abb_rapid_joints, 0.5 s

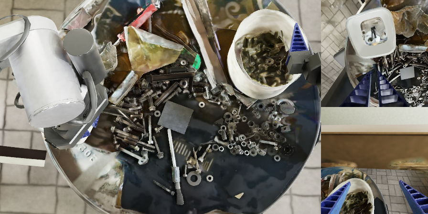R joints -24 -15 -8 -129 -17 71 -87, 536 -221 197, 94 15 -29, 15 -99 0, 103. L joints -84 70 -63 -111 98 89 -32, 341 177 116, 0 -1 -100, 85 -52 0, 15. Camera 186 36 879, 26 2 -97, 9 -100 0
T_ROB_R: MoveAbsJ [-23.9,-15.1,-8.2,-128.6,-17.5,71.1,-87.3], vmax, fine, tool0;
T_ROB_R: g_MoveTo 103.4;
T_ROB_L: MoveAbsJ [-84.1,70.4,-63.1,-111.1,98.1,89.0,-31.7], vmax, fine, tool0;
T_ROB_L: g_MoveTo 15.4;

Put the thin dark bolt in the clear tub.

T_ROB_L: MoveAbsJ [-84.9,64.6,-64.9,-116.9,95.6,87.4,-43.4], vmax, fine, tool0;
T_ROB_L: g_MoveTo 16.5;
